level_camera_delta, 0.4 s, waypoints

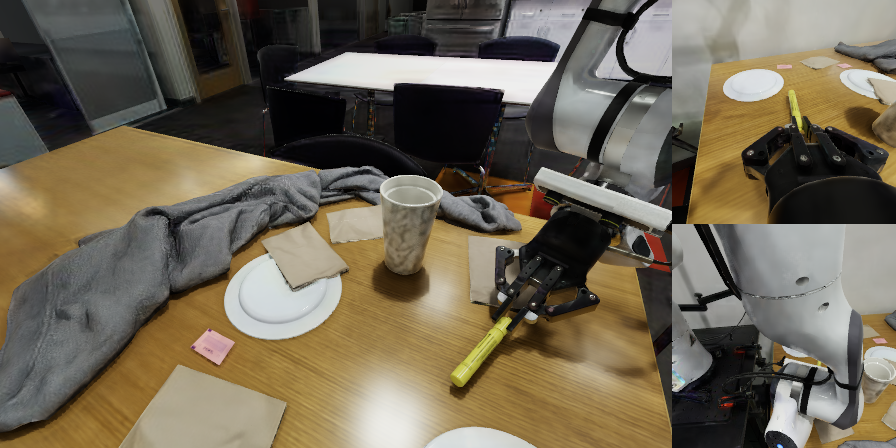R 205 363 264, -71 46 -54, -61 0 79, 17. Camera 396, -3 60 80, 100 5 0

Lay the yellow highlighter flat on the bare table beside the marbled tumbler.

R507507498500501499522
